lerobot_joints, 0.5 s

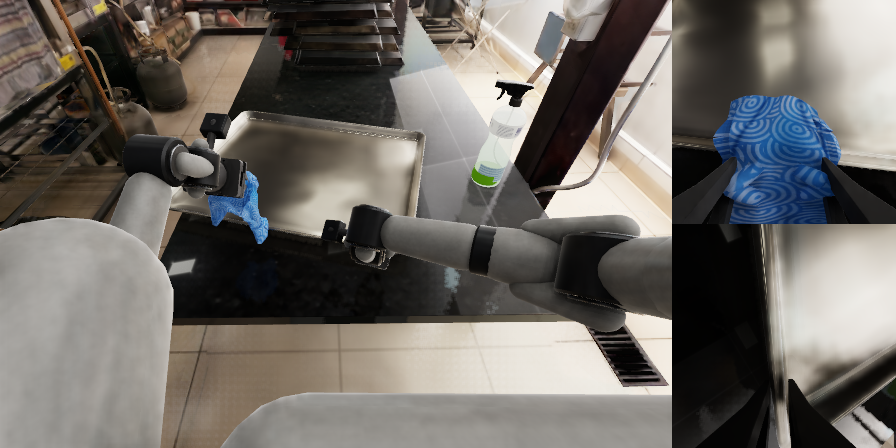R joints -39 10 -68 -82 0 73 -8, 548 -30 46, 51 -16 -85, 81 -25 53, 11. L joints -7 29 8 -120 34 72 0, 601 274 191, 71 -10 -69, -14 -99 0, 52. Torso joints 670. Base. Camera 65 60 608, 70 0 -71, 1 -100 0
{"right_j1.pos": -39.1, "right_j2.pos": 10.4, "right_j3.pos": -67.9, "right_j4.pos": -82.0, "right_j5.pos": -0.4, "right_j6.pos": 73.4, "right_j7.pos": -8.0, "right_grip.pos": 12, "left_j1.pos": -6.7, "left_j2.pos": 28.9, "left_j3.pos": 7.9, "left_j4.pos": -120.0, "left_j5.pos": 33.9, "left_j6.pos": 71.7, "left_j7.pos": 0.0, "left_grip.pos": 58, "t1.pos": 669.7, "forward.pos": 0.0, "left.pos": 0.0, "turn_left.pos": 0.0}

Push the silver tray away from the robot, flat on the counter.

{"right_j1.pos": -39.1, "right_j2.pos": 10.4, "right_j3.pos": -67.9, "right_j4.pos": -82.0, "right_j5.pos": -0.4, "right_j6.pos": 73.4, "right_j7.pos": -8.1, "right_grip.pos": 0, "left_j1.pos": -6.7, "left_j2.pos": 28.9, "left_j3.pos": 7.9, "left_j4.pos": -120.0, "left_j5.pos": 33.9, "left_j6.pos": 71.7, "left_j7.pos": 0.0, "left_grip.pos": 13, "t1.pos": 669.7, "forward.pos": 21.2, "left.pos": -13.0, "turn_left.pos": 0.0}
